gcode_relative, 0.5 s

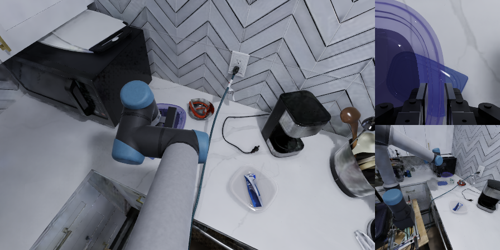R 489 285 196, 23 6 -97, -94 -23 -24, 15. Camera 157 12 827, 53 24 -81, 41 -91 0

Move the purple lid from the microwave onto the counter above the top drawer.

G91 G1 X-88.6 Y-61.0 Z-83.4 A-0.1 B0.4 C-6.4 S0.1
